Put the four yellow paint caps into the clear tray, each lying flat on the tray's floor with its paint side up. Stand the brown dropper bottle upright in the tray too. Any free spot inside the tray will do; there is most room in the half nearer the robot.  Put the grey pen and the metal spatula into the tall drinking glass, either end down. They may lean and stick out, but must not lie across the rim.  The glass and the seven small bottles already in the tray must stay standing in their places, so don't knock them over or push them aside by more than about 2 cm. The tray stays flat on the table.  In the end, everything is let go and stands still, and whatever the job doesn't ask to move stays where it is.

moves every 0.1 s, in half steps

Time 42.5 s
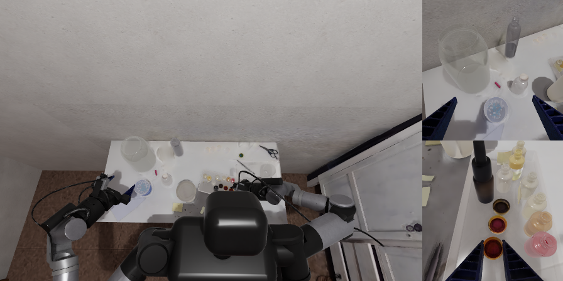C566 R523802305425564515520500598026e619713266 L403733304532558575592500460103e401692191

hold
R500502500500498500514
R500502500500498500509
R500500502500500500505
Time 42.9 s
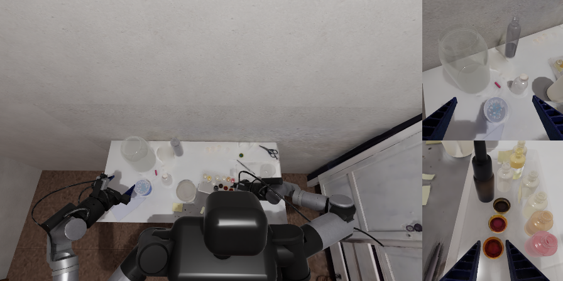C566 R523802305425564515519500598035e619713266 L403733304532558575592500460103e401692191

hold
hold
hold
hold
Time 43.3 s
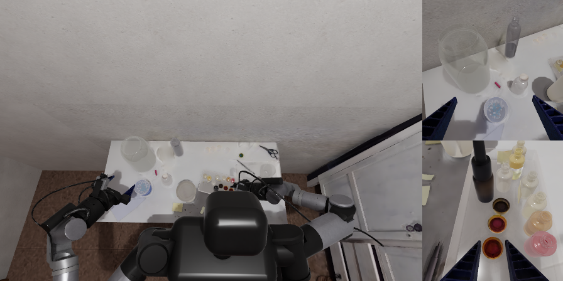C566 R523802305425564515519500598034e620712266 L403733304532558575592500460103e401692191

R508478499498500498500
R518456497498500496500
R541436513499502486500
R558430524498504478500
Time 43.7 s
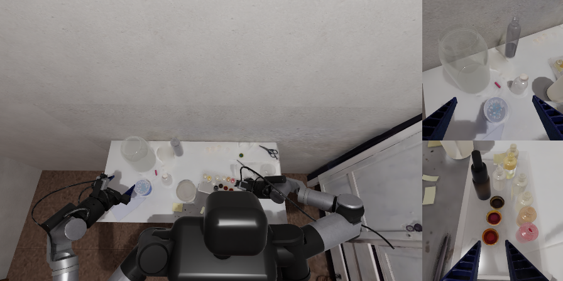C566 R529793306430570514521502598034e622704266 L403733304532558575592500460103e401692191

R547444547500502476500
R530466558498500478500
R525476568497500480500
R517486547499502488500
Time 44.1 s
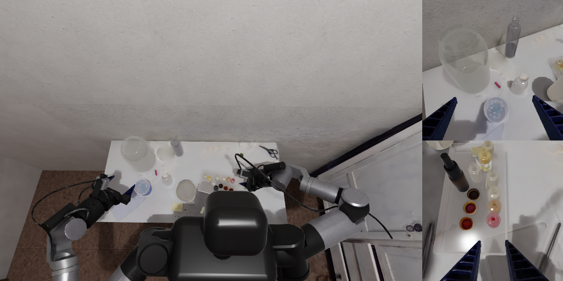C566 R536786317441580513522500598034e621697271 L403733304532558575592500460103e401692191

R513492549499504488500
R516498557495504486500
R517492575497504484500e473516540
R515496551499504490500e482514523
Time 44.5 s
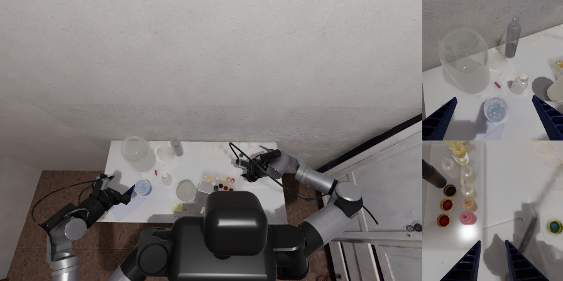C566 R539785328449585512525501597034e616699278 L403733304532558575592500460103e401692191

R511496551501504492500
R518502559497506486500
R517500573497506484500
R513500547497504490500
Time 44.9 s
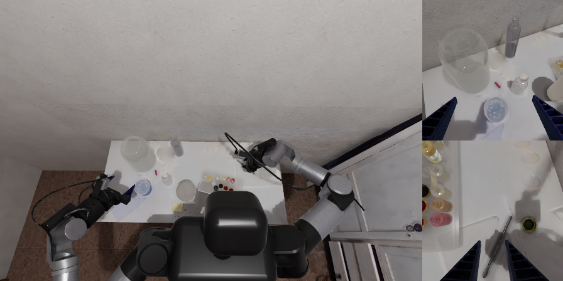C566 R542785339457590512528500596034e610700285 L403733304532558575592500460103e401692191

R513504545497506490500
R515510549495506486500
R512508553497506486500
R513508543497504488500
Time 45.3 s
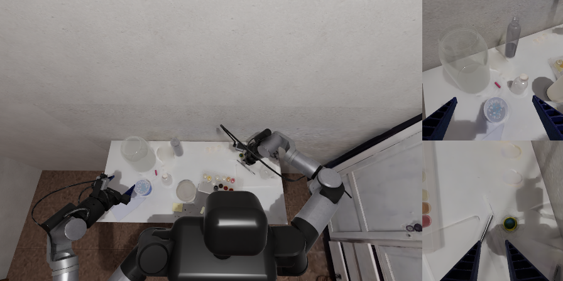C566 R544787349465593511531500595034e603701291 L403733304532558575592500460103e401692191

R512506531497504492500
R506510522497504492500
R505514516497504492500
R503514512498504494500e479514511
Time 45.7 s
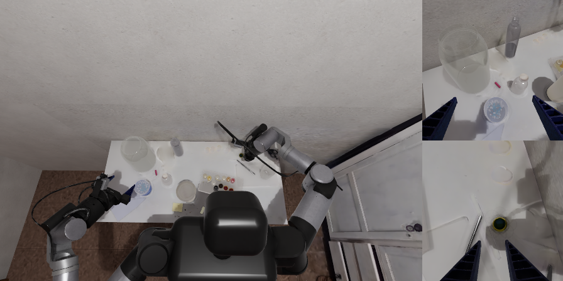C566 R545788353471595510533500594034e598702295 L403733304532558575592500460103e401692191

R505512512498502494500e483514507
R501512508498502496500
R503510510498504494500
R503508510498504494500
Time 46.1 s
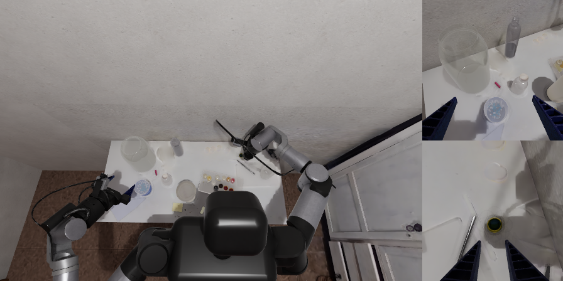C566 R545790355474596510535500594034e595704297 L403733304532558575592500460103e401692191

R501508508
R504506504
R504502500
hold
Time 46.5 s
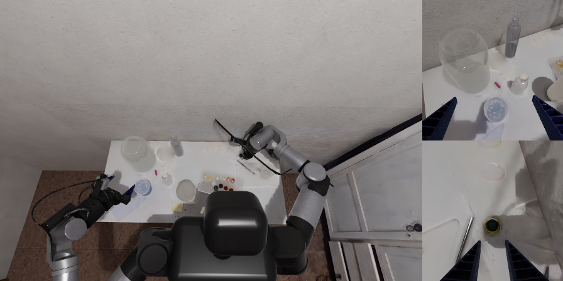C566 R545791356475596509536500593034e593705298 L403733304532558575592500460103e401692191

hold
R500518500498500498508
R498534500498500498508
R496538500500500500505
R498534498
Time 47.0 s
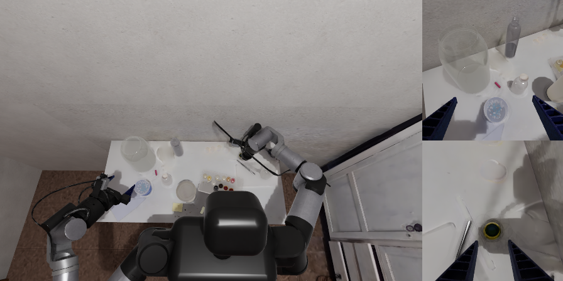C566 R544797356476597509536500593042e591707298 L403733304532558575592500460103e401692191

R496528498
R496522500
R500514500
R500512500
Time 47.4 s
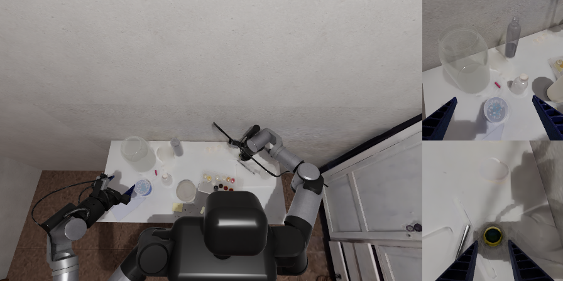C566 R544800356476597509536500593042e590709298 L403733304532558575592500460103e401692191

R500514500
R498516500
R500516500
R498516500
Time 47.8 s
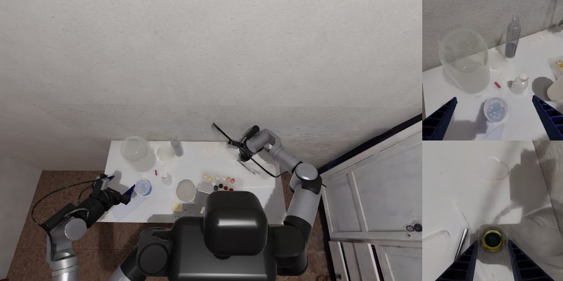C566 R543802356476597509536500593042e589710298 L403733304532558575592500460103e401692191

R500512498
R500506498
hold
hold
hold
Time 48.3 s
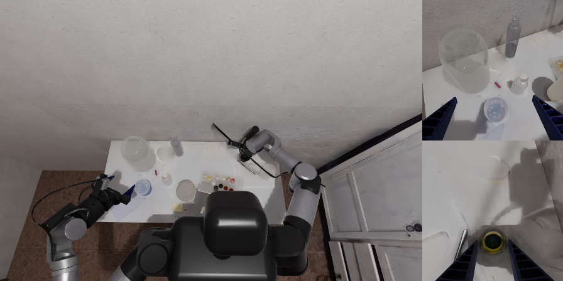C566 R543803356476597509536500593042e588711298 L403733304532558575592500460103e401692191

R500502500500500500473
R502502500500500500473
R500502500500500500485
R500502498500500500490
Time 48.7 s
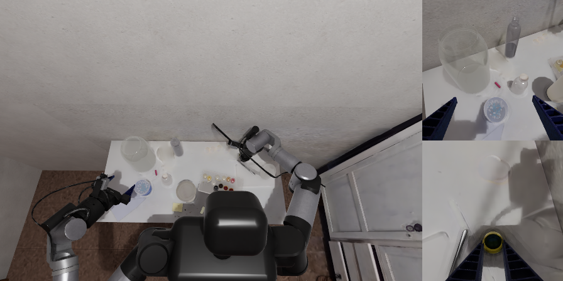C566 R543803356476597509536500593026e588711298 L403733304532558575592500460103e401692191

R500500498498500500490
R500502498498500500490
R501480492
R499458486
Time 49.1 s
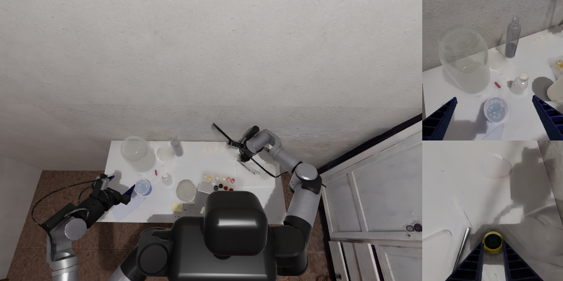C566 R543801355476597508536501593026e590709298 L403733304532558575592500460103e401692191

R495442462
R486438437
R487454427
R489466429
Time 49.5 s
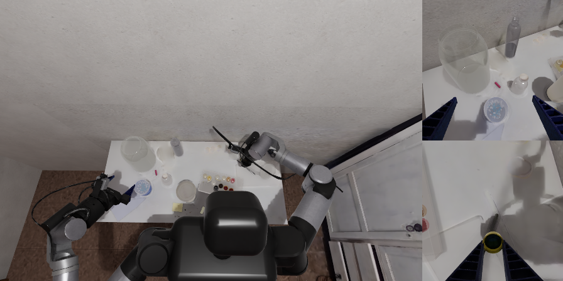C566 R542791343476597509537501593026e599703294 L403733304532558575592500460103e401692191

R493474433
R493482429
R495488427e532500472
R495492427e528504474
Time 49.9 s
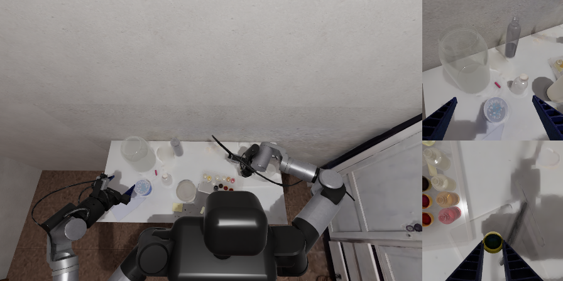C566 R541788329476597509536501593026e606701289 L403733304532558575592500460103e401692191

R491498429
R489504429
R489508429
R482522445
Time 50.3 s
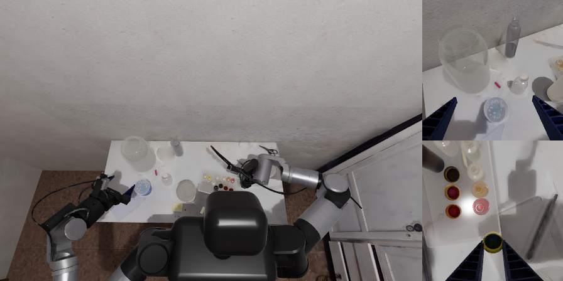C566 R539790316476597509536500593026e609702286 L403733304532558575592500460103e401692191

R475534460
R474536468
R480528475
R489514485
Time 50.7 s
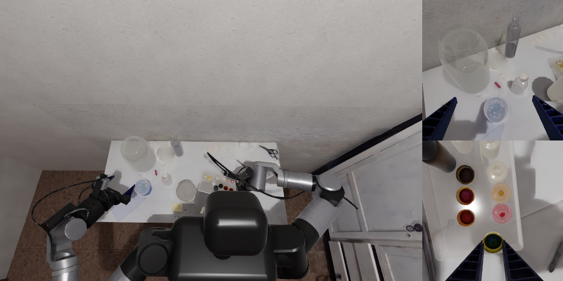C566 R535796311476597509536501593026e607707286 L403733304532558575592500460103e401692191

R492514493
R494518500
R498520498
R498516500
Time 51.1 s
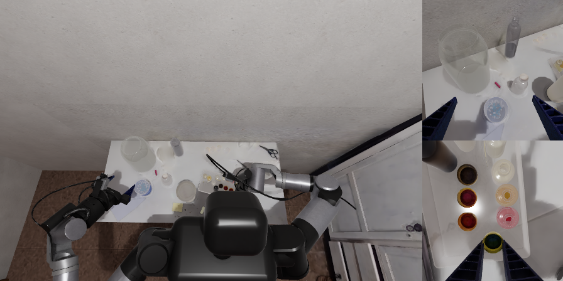C566 R534799310476597508536501593026e606709286 L403733304532558575592500460103e401692191

R498514500
R498514500
R498514500
R498514500
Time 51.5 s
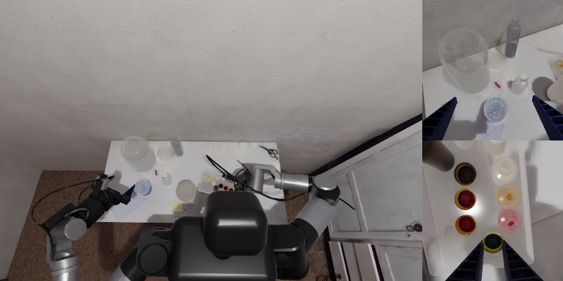C566 R534802310476597509536501593026e606711286 L403733304532558575592500460103e401692191

R500508502
hold
hold
hold
hold
